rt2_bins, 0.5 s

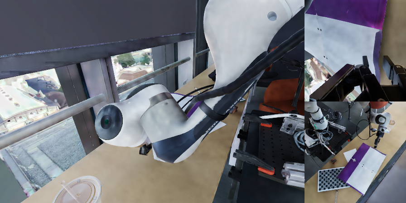R 637 215 34, 25 -69 -68, -10 68 -73, 26. Camera 325 586 414, 58 -70 -42, -80 -60 -9

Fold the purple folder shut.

0 128 128 119 128 127 129 177
